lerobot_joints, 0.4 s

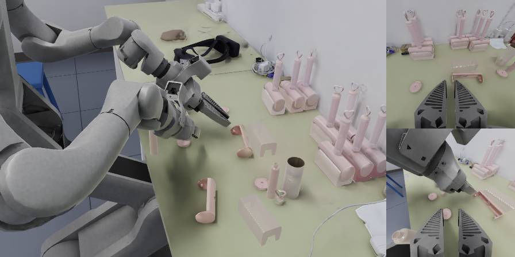R joints -80 -55 -38 -133 43 -47 0, 420 5 52, 43 58 -69, 82 -58 2, 47. L joints 81 22 29 -120 -53 58 44, 546 37 54, 70 -19 -69, -26 -97 0, 25. Camera 161 -839 677, 26 78 -57, 95 -31 0
{"right_j1.pos": -79.6, "right_j2.pos": -55.2, "right_j3.pos": -38.0, "right_j4.pos": -133.0, "right_j5.pos": 43.2, "right_j6.pos": -47.3, "right_j7.pos": -0.4, "right_grip.pos": 40, "left_j1.pos": 81.4, "left_j2.pos": 21.7, "left_j3.pos": 29.1, "left_j4.pos": -120.4, "left_j5.pos": -52.5, "left_j6.pos": 57.9, "left_j7.pos": 44.0, "left_grip.pos": 21}

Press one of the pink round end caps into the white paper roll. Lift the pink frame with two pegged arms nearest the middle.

{"right_j1.pos": -78.1, "right_j2.pos": -54.1, "right_j3.pos": -39.9, "right_j4.pos": -131.3, "right_j5.pos": 41.8, "right_j6.pos": -46.9, "right_j7.pos": 1.4, "right_grip.pos": 40, "left_j1.pos": 80.8, "left_j2.pos": 20.1, "left_j3.pos": 29.7, "left_j4.pos": -118.9, "left_j5.pos": -52.0, "left_j6.pos": 58.0, "left_j7.pos": 45.0, "left_grip.pos": 21}
